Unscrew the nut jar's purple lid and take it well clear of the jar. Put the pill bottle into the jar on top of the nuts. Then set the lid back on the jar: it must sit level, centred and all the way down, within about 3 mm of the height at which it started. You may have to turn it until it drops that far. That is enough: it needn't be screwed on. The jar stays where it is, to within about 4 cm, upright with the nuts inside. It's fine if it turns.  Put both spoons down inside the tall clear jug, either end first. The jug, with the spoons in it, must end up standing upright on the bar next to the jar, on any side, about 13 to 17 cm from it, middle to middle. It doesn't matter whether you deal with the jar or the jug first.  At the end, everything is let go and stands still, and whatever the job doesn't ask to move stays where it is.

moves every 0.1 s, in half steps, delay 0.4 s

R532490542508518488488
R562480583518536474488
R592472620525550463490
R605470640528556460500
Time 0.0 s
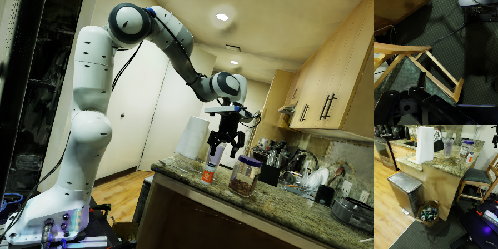C505 R546543436501593464434528570088e439460412

R611470646528560460500
R615472647528562460500
R617472648529562460500
R617472648529562460500
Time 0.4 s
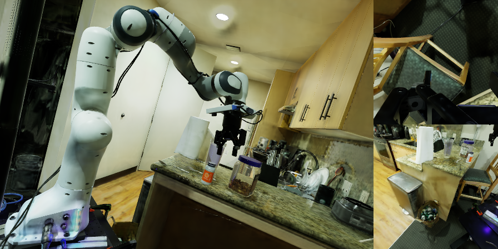C505 R555540448511595472454530583076e442461415

R617476648531562461500
R618480646530562458500
R620486645528562458500
R623490643526562457500
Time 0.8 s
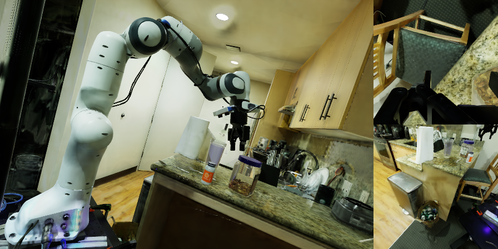C505 R571535469525595480487523596076e451464422

R594494602519544470500
R564498561509528482500
R541496524503514490500
R526490503500508494500
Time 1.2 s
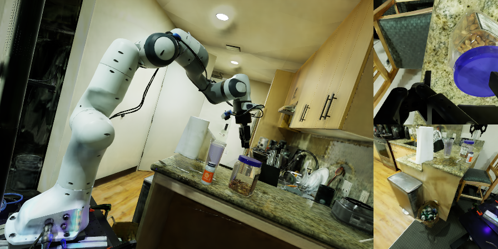C505 R586532490539591485521507598076e461469431

R517488498499504496500
R511490497
R507496498
hold
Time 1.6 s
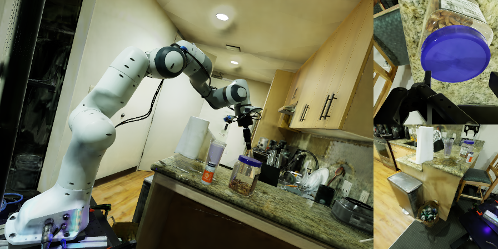C505 R592533498543589485531500595076e467473437

R500504500
R498504501
hold
R497500497
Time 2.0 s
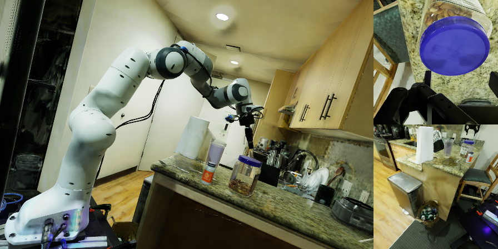C505 R594532498544588485532500595076e467474437

R497498495
R497498495
R497498497
hold
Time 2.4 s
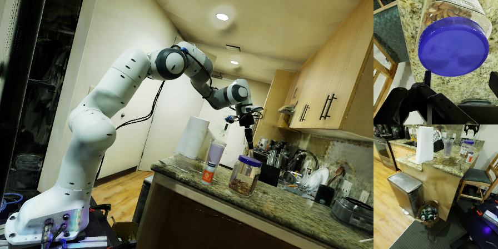C505 R594532498544588484533500595076e468474438

hold
hold
R510524494
R519544491
R524552488
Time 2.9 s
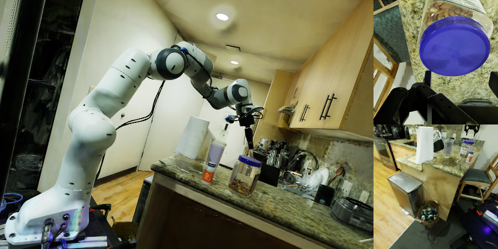C505 R594532498544588484533501594076e468475438

R527560491
R528556495
R526546497505498495500
R519538499505498495500
R515532500505498495500
R510524501505498495500
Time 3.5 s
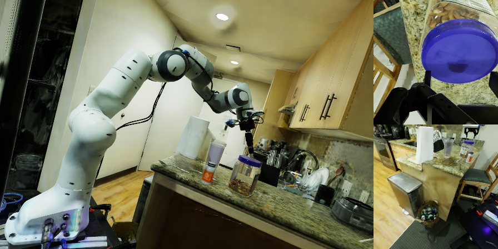C505 R596539496542589482534503594076e470476439

R510516501505498495500
R508510500505498497500
R508510502505484497500
R509510505505468497500
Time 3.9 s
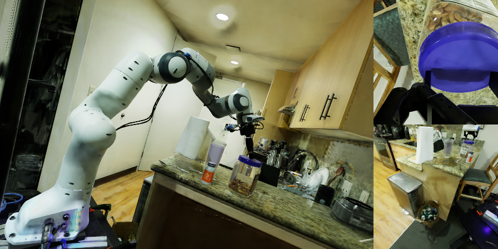C505 R597544495543589482533503594076e471477439

R507510504505454497500
R499510502504446499500
R491510502506444502500
R484512504505442504500
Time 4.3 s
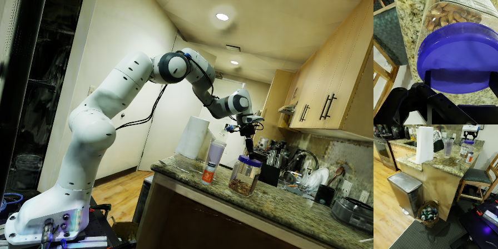C505 R599544496544588484529502596076e471476439

R481512503505442504500
R481512503505442504500
R481510503505444504500
R481510501506444502500
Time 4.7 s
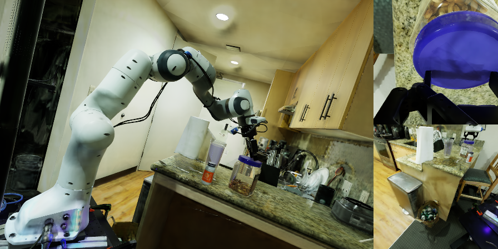C505 R601544497548588495504503600076e470475436

R483510502506444502500
R483510502506444502500
R484510500504444499500
R485510500504444499500
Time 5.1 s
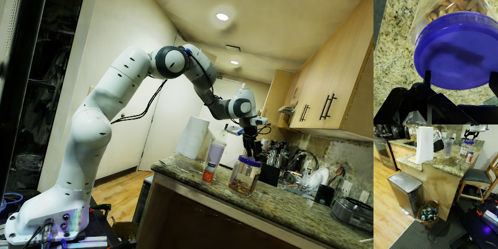C505 R600544498545589508477502597076e470473432

R486508498504444499500
R488508499504446499500
R488508497504446499500
R488508497504446499500
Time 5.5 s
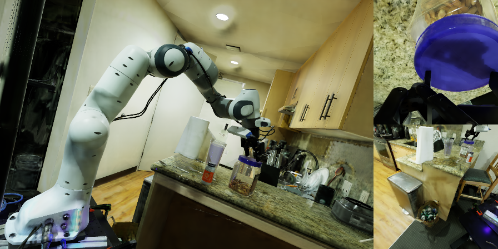C505 R599544499540589521451501587076e470473429

R488508497504446501500
R490508497502446501500
R494508500502446501500
R499508504504446501500
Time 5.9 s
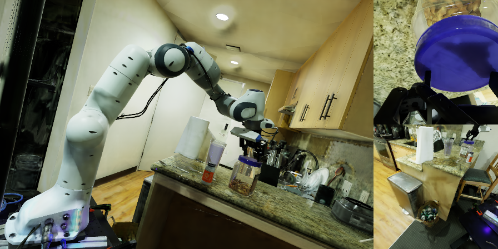C505 R598544500532589533427501569076e471473426

R501510504506446502500
R503510505506444502500
R505508504506460502500
R507508504506476502500
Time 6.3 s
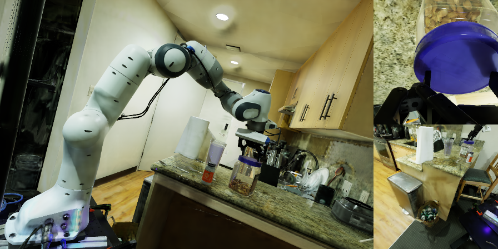C505 R596544499524589538413502550076e473473425

R509508506506488502500
R509508505506494502500
R507508504506496502500
R508508502506498502500
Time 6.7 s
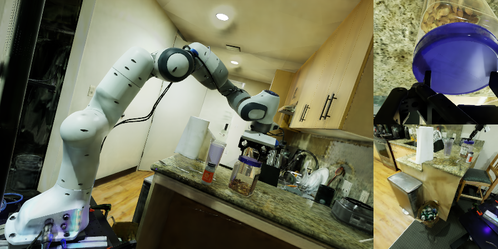C505 R595544499514590542405501530076e476475424

R506508500
R504508499
R502510499
R502510499
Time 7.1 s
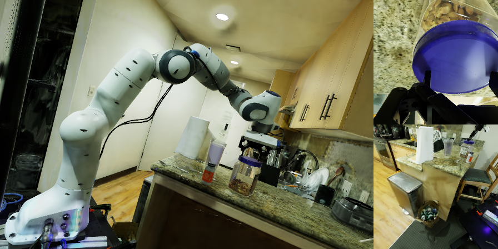C505 R596544500513589543404501528076e477476423

R501510498
R501510498
R496484491507508506460
R492460483513518512460
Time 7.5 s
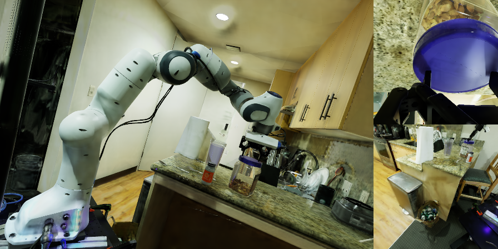C505 R596544500513588545404500528076e478476423

R484454469526536526460
R471456455536554537469
R461456444540564542478
R453458437542570545488
R446462438544572545500
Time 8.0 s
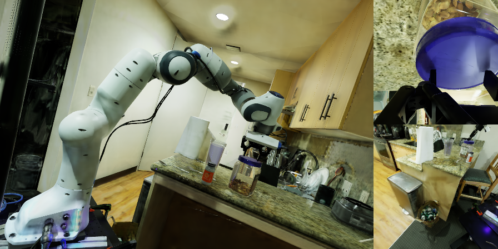C505 R597542499511585552407490536049e477475421

R444468439542574545500
R447480442541574546500
R453490444539576546500
R458502447539578546500
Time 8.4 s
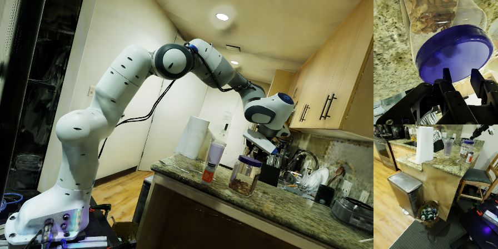C505 R595538493510574567425462554032e474473417

R464512451539578546500
R467524454539578548500
R468532456538578550500
R473542462538576550500
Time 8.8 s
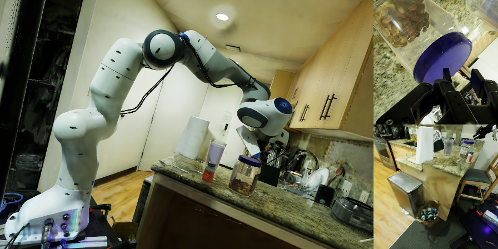C505 R590536488517559579458432560032e466468414

R476548467540576550500
R476534475525556536500
R474520481510536524500
R478500482501520513500
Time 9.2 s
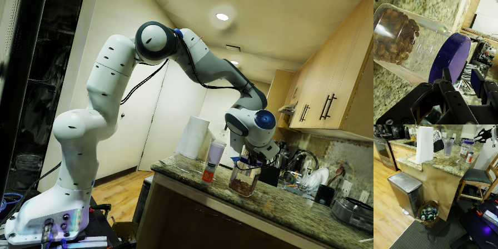C505 R589541484536544583502411546032e460466414

R484488481498514508500
R484488481496512505500
R484490481496512505500
R485492486495508503500
